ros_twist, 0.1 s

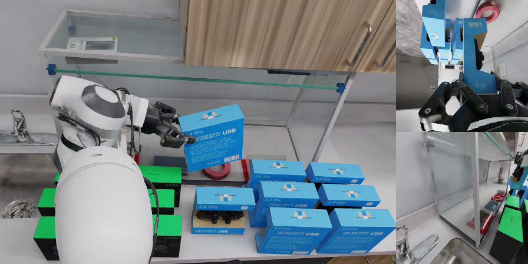R 451 -292 335, 14 -85 -50, 99 15 1, 56. Camera -122 -204 923, 69 -14 -71, -10 -99 10

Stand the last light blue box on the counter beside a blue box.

twist: {linear: {x: -0.044, y: -0.072, z: -0.123}, angular: {x: 0.13, y: -0.03, z: -0.46}}
gripper: {position: 0.016}
